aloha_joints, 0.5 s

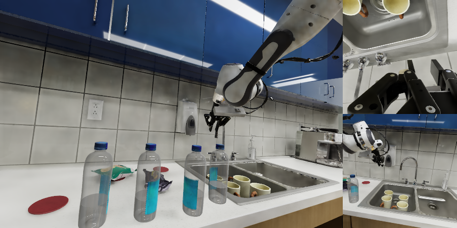R joints -16 -2 9 -132 -32 162 37, 631 -79 256, 54 -23 -81, 34 94 -4, 30. Camera 32 441 271, 91 -40 6, -40 -91 8
[-0.284, -0.031, 0.158, -2.301, -0.551, 2.827, 0.653, 0.34]

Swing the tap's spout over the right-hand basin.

[-0.314, 0.457, 0.086, -1.794, -0.726, 2.942, 0.756, 0.10]
